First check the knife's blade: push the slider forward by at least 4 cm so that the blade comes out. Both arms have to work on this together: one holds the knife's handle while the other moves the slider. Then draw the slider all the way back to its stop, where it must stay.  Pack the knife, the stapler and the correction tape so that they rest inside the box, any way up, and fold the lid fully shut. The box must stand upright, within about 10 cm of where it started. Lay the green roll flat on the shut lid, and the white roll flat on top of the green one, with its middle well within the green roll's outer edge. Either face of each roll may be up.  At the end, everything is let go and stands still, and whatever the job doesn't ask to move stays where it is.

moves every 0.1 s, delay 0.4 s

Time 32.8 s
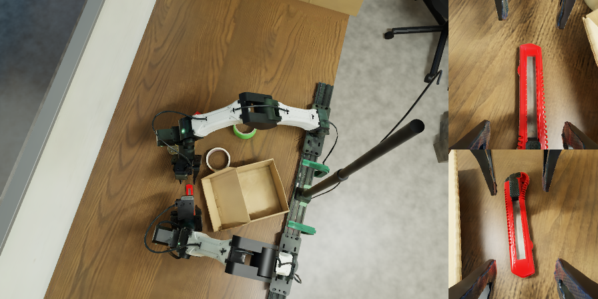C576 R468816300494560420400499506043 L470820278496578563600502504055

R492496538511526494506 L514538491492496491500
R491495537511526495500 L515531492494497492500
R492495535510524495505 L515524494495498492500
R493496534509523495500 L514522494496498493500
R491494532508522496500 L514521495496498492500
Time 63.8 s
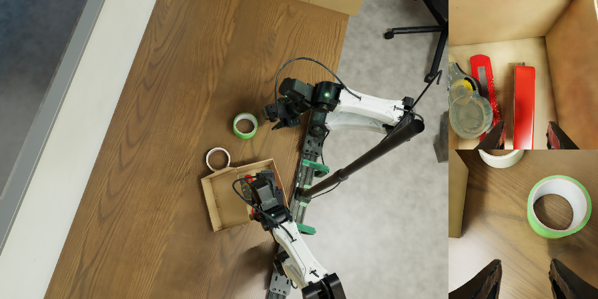C576 R543798346445581481468501595036 L539809292505587549599490507032

R490492486500509501500 L481455487510496504500
R488490487500509502500 L478462482510496505500
R487486486500509503500 L478467476510496505500
R487484492500509504500 L486474487508499504500
R487483492499508506500 L486482485508500503492
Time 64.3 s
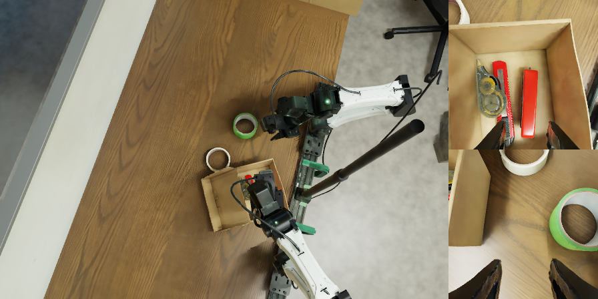C576 R542798337446582479465502594036 L535794289501585553599491512032

R487483491499507506500 L484490477508499502492
R487483487499505506500 L481493469508497502500
R488484491499505505500 L490495481507501503500
R488483491499505506500 L491500483507503502494
R488483488499505506500 L487503478507501501494
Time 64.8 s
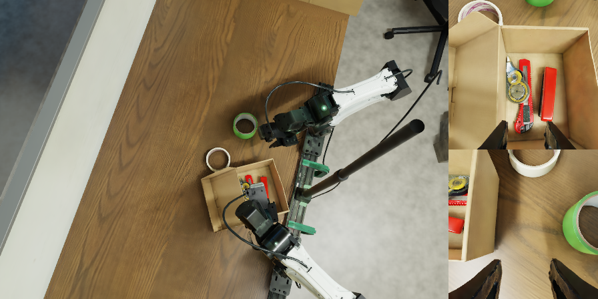C576 R540799331448583481468502595036 L527786279493580559597492522027

R487483484498504506500 L481504471508499502500
R488483490498505506500 L488502483507503503500
R488483491498505506500 L489506485508503504494
R488483489498504506500 L487510481510501504494
R487482486498504506500 L483514475511498504500
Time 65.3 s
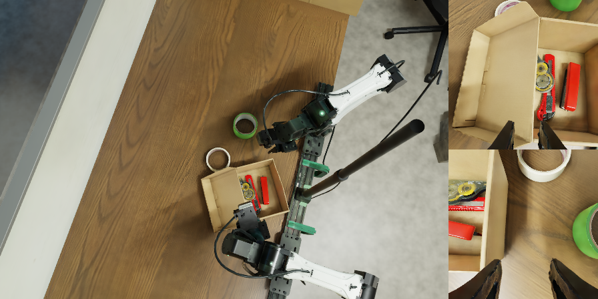C576 R539798325448584482468501595036 L518785266485575564595492531020

R488482486498504506500 L484520478511499505494
R488483487498504506500 L486524482511499507494
R488483488498504506500 L486527483511499508500
R488483487498504506500 L490529487511499508500
R489484487498504506500 L494532490511499507500
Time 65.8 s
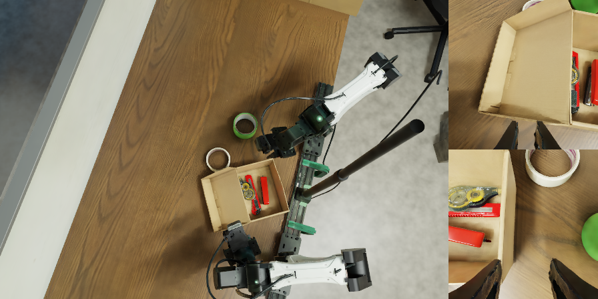C576 R538799321449584483469501595036 L510792254479568570592489538011

R489485487498503506500 L497533493511499506500
R489486490498504506500 L506532501511500504491
R489486491498505506500 L515531508511502503491
R490487493498505505500 L518528511511503503500
R489485494497504506500 L512517508509502503500
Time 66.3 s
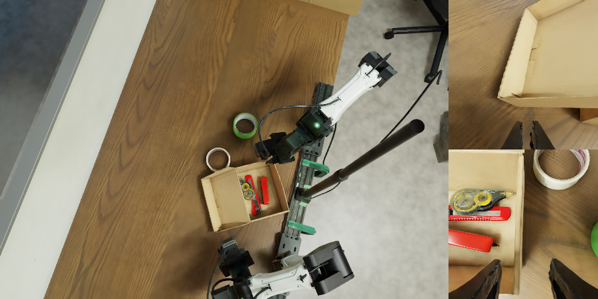C576 R537799317449584484470500595036 L506805247471559575591491541008

R490484494497503506500 L513509509507503504500
R490484495497503506500 L512504510505503505500
R491484495498503506500 L514504510505503504500
R491484495498502506500 L512503509504502503500
R491484495498502506500 L510502507504502503500
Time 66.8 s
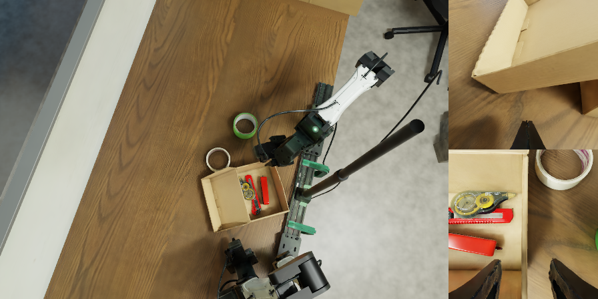C576 R537800315449585485472500596036 L511818249472550582591487538000

R493487497498502505500 L507502506504501502500
R496493499499501503500 L506502505504501502500
R498496500 L506501505503500502500
R499497499 L506501505503500502500
R499498499 L506501505503500501500
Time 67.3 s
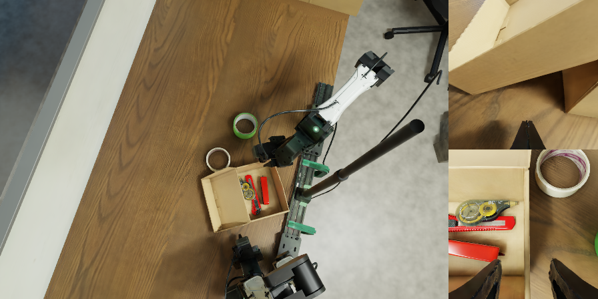C576 R535797314446583485473500596036 L517821253475547585593489534000

L503499503503500501500
L501499502
L499498501
L499498501
L499498501
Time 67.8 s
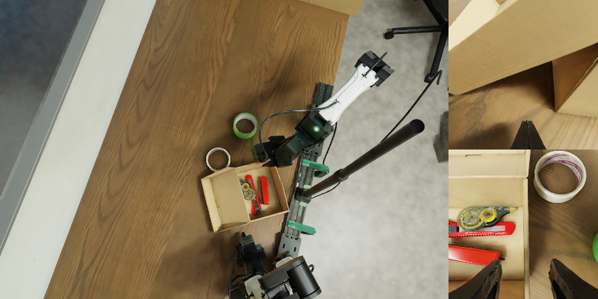C576 R534796314444582485474500597036 L520822254476545586594490532000

L499498501
hold
hold
hold
hold
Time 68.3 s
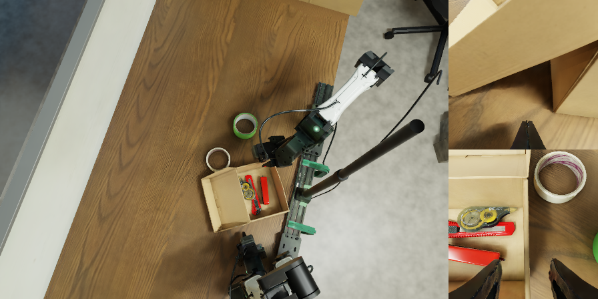C576 R534796314444581485474500597036 L520822255476544587594490531000

hold
R502515504501501498500
R504529508502501497500
R507536511503501496500
R509541512505501494494
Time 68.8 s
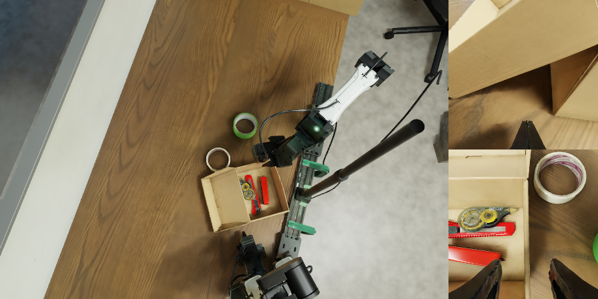C576 R534796314444581485474500597036 L520821255475543587594490532000

R507538509503501496494
R507532508504500496500 L499499508500503501500
R508526510505500494500 L498498516500506502500
R506518508504500495500 L498495523502506500500
R506515507503500496500 L499494525504504496500
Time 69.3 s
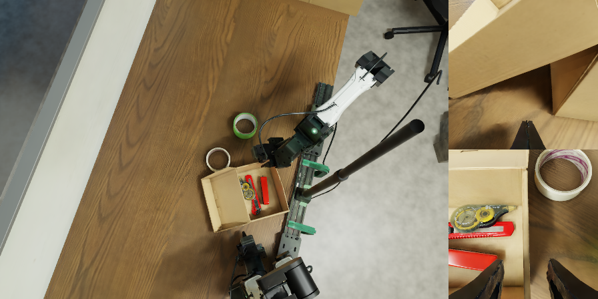C576 R534802314442580484475501597032 L520821255475543587594490532000

R506515506503500496470 L501493525505503492500
R506515506503500496469 L502494525506502489500
R503506501502499498491 L502495517505500489500
R501500497500499499495 L504497509504498488500
R501500497500499499495 L503498504502498491500
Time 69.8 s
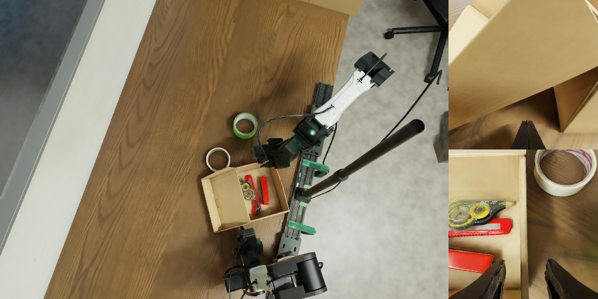C576 R534806315443581485475501597009 L518822262480542588598502522000

R501500497500499499495 L501497503501500496500
R501500497 L487495498503500499500
R501501497 L472492493506499500500
R500500498 L472492493505499502500
R500499498 L471489493504500506500
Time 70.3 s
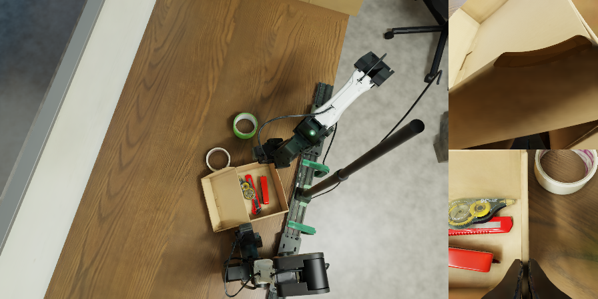C576 R534806315443581484474501597005 L518821265483541590597493522000

L472487493504502507500
L468483493503503508500
L466481493501503510500
L468475495500504512500
L471471496500504512500
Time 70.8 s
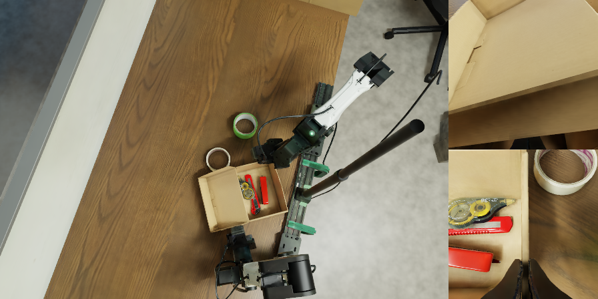C576 R534806315443581485475501597005 L511819264484537592597487522000

L476467498500504513500
L480464500501504513500
L486462502501504512500
L489461503501504511500
L494461504500504510500
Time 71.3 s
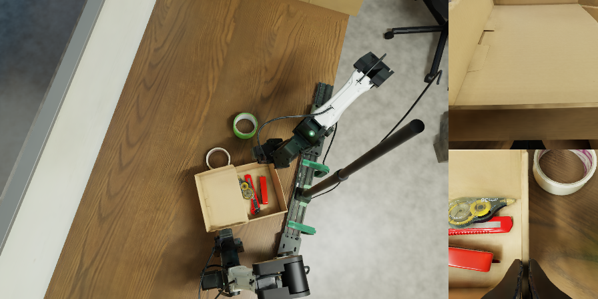C576 R534806315443581485475501597005 L502813262485536592598491519000

L497460505500504510500
L502462507500504509500
L504463507500504508500
L508466508499503507500
L509468508499503507500
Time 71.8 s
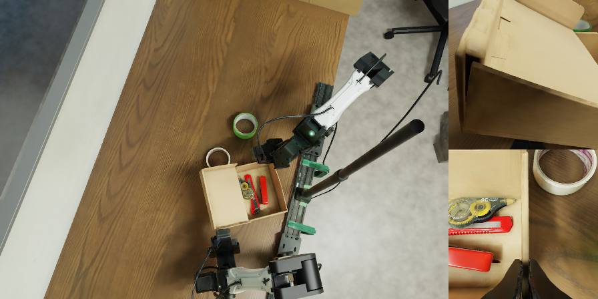C576 R534806315443581485475500597005 L500800262486535593599498516000

L514474509499502503500
L517480508499501500500
L519484508498500498500
L521488508498500497500
R500500500500500500527 L523492508497500495500
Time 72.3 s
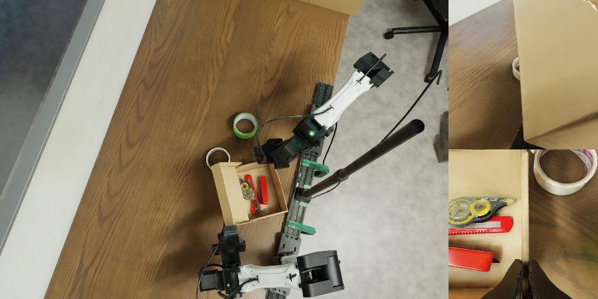C576 R534806315443581485475500597005 L504789264487534593599504513000

R500500500500500500527 L523494508496500495500
R502488501499501502517 L522496508495499495500
R503477504499503504500 L522497507495499495500
R509464506497504506500 L522499507494498493500
R513458507496505507500 L520500507494498493500
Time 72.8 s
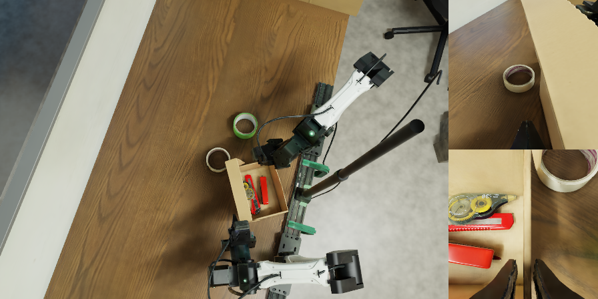C576 R535807314446582484473501596022 L511782268487535593599506511000

R506465506496507508500 L514503504495497494500
R496478519497509507500 L511505503495497494500
R491490534500511505500 L510505503495497495500
R492496545501510503500 L512505504494497496500
R495500532502506502500 L508504502495497497500
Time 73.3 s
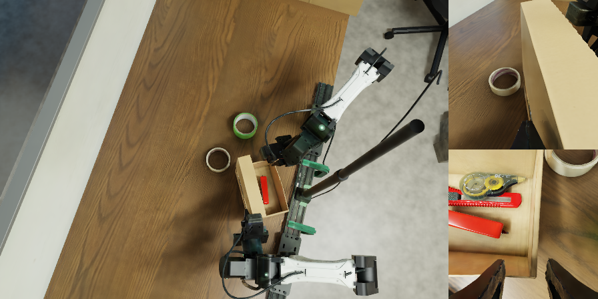C576 R543801315450584482467501594031 L520779271488538592599507510000

R495501532503506500500 L509505502495497496500
R492498536502510499500 L511507502494497496500
R489495539502512499500 L512506503494497497500
R488498535502514497500 L515508504494495497500
R486502534502516494500 L519511505493494496500
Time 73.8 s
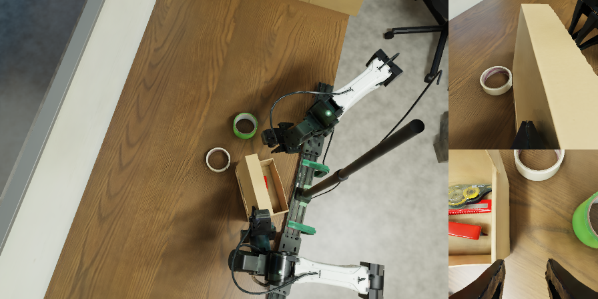C576 R542796326446582485476502597031 L525778273489541590599505510000

R485505533501519492500 L522516506492493495500
R485506531501521491500 L520520505490490494500
R484504529500522493506 L515526504489487493500
R483503529500524494506 L509530502489484493500
R483505529499526494500 L501534501489482495500
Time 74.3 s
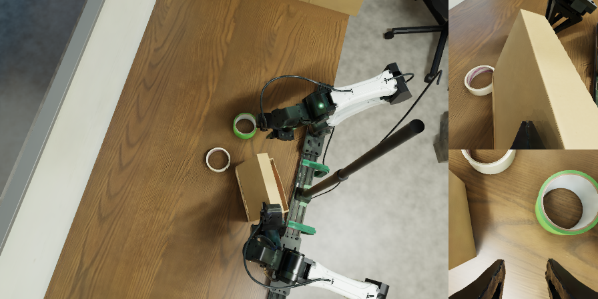C576 R539798340452588496495501600031 L535779277493545589600507505000

R482503528499525496500 L496533500490481497500
R485500522500520499500 L489524499493482499500
R486499521500519499500 L485519500496483500500
R486499521500519499500 L486516501498486502500
R487500522500519498500 L491516501498490502500
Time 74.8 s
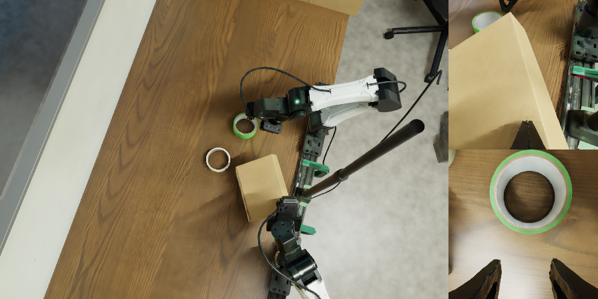C576 R535804350470595506520501598037 L549790280500555583600500500000

R490499518501515500500 L492511500499491502500
R490498516501514501507 L490508500500492502500
R490498514501513501507 L490507501500492502500
R490498514501513500500 L490507501500493503500
R490498514501512500500 L491507501500494503500
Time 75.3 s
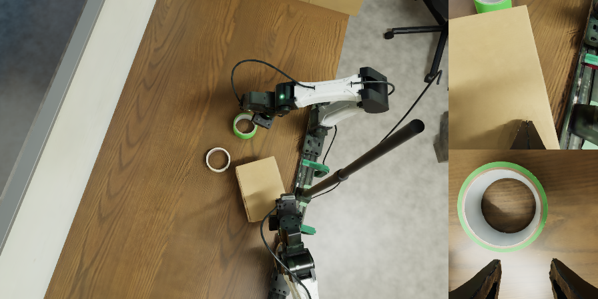C576 R532807356479597508539501592037 L549799281494561579600498509000

R490498515501512500500 L491509500500494502500
R492499515501512500500 L492509500500494502500
R494498513502510500500 L493507499499495502500
R495497511502508501500 L493507498498495502500
R495496510502507502500 L493507497498495502500
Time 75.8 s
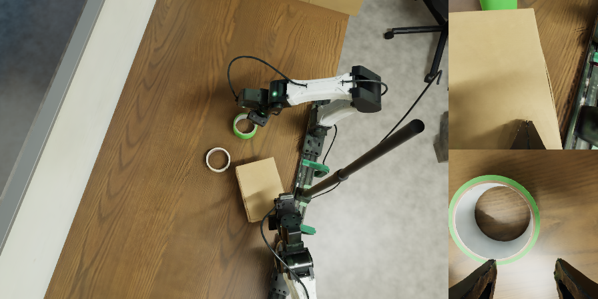C576 R530808358483598508547501588043 L548802282492561579599498512000

R496496510503506502500 L493507497498496502500
R496497510503506502500 L493507497498496502500
R496496510503506502500 L493507497498496502500
R496497508503505501500 L494507497498496502500
R497498507503503501500 L494507496497496502500
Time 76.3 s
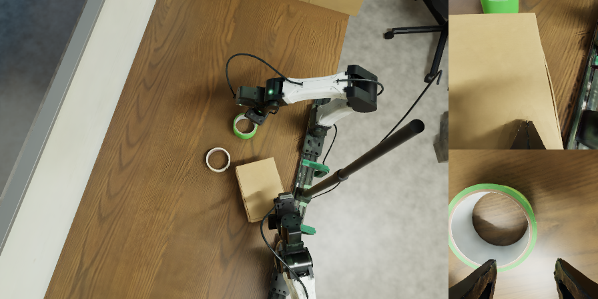C576 R529808359484599507550502586043 L548802283491559580599498513000

R499499505502502501500 L495507496497497502500
R500499504 L495506497497497501500
R500500502 L497506497497498501500
L498506497
L498506497
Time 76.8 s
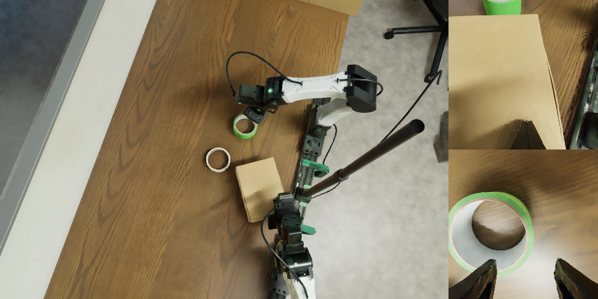C576 R528808360484598509554502584043 L548802283489559580599499514000

L499505498
L500505498
L500504498
L500504499
L500504499
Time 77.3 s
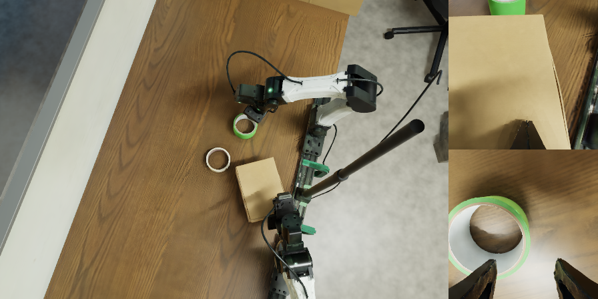C576 R528807361483598510555501584043 L547802283487559580599500516000

L500504499
L500504499
L500504499
L500504499
L500504499
L500504499
L500504499
L500504499
R504510500500500498500 L500489499
R505519500500500497500 L500474500
R508526500500500496500 L500459502500500500500
R508523501500500495500 L502455506505501500500
R506527501500500495500 L503453511510502499500
R502530502500500496500 L504453513513503499500
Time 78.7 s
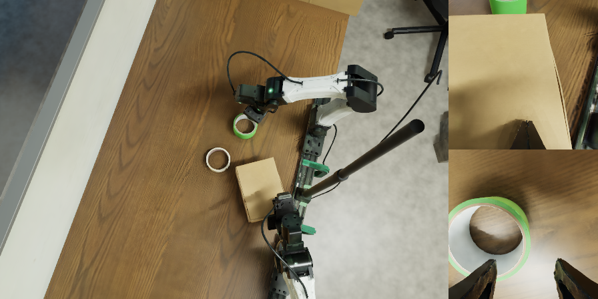C576 R528809361482598510555501584043 L546802282486561578599501517000

R504530501500500495500 L505459512512504499500
R506526501500500495500 L506463512512504499500
R505517501500499496500 L506465512511504499500
R504510501500499496500 L506465512511504499500
R503507500500499497500 L493465519509504498500
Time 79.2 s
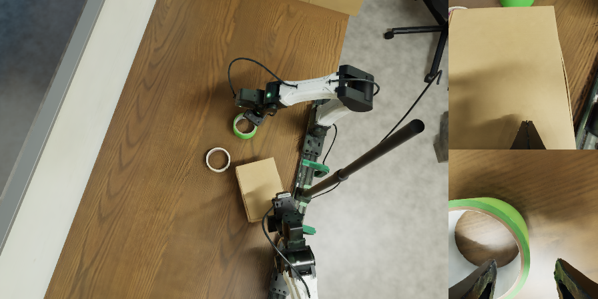C576 R529818362483598510555501583043 L545799280484567572598503519000

R502506500 L479466525507504498500
R503506500 L473472529503506499500
R504506500500500497460 L477478531501512499514
R503504500500500497460 L477475534501514500508
R502503500500500498481 L474474536502514501500
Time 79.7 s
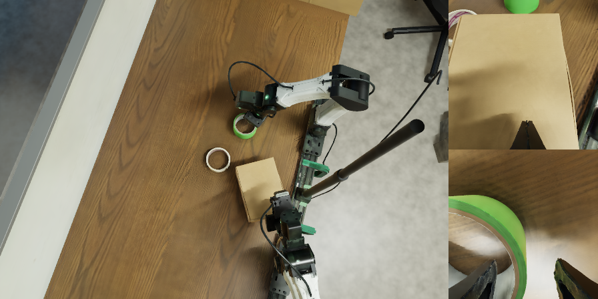C576 R529822362484598510555501583043 L540796282480568571597502526000

R502502500500500498490 L482472532505513503500
R498495500500500500490 L479472532506512503505
R494488501500500502490 L474473533505511503505
R488481502501500504490 L465473537503510503500
R486480502501500506490 L475474531505509503500
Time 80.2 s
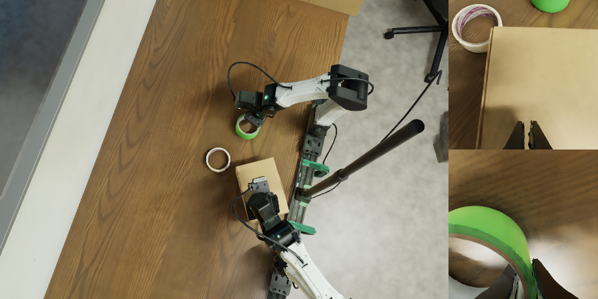C576 R529822362485598510555500583010 L527799289487579560597499523006

R484467497501499507490 L476475529505509503505
R487455492501498507490 L473476529503509503505
R484451491501499509490 L472477530503508502500
R484449486501499510490 L473480530504508503505
R489449483501501508490 L474482528504507503506
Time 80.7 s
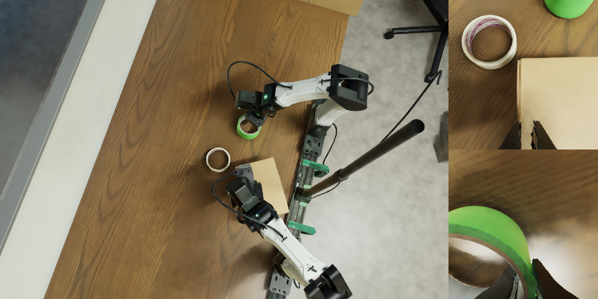C576 R531821362488599510555499583010 L517798296490583556598499519011

R491448481500501508490 L474484528503507502500
R490448479500502510490 L474486528502507502505
R492448477500503510490 L473487528503507503500
R494450477500503509490 L473487527503506503500
R496455472500504508490 L475490525503506503500
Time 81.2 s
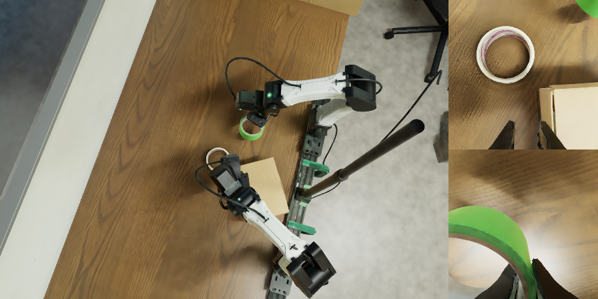C576 R532806356489599509552498585010 L506799303494587548599498514020

R498461467500504507490 L477493524502506504500
R499466466499504507490 L479494522502505504500
R500473464499506507490 L480495521502505504507
R502479461499506506490 L480495522503505504507
R503484460499506505490 L480495522503505503500
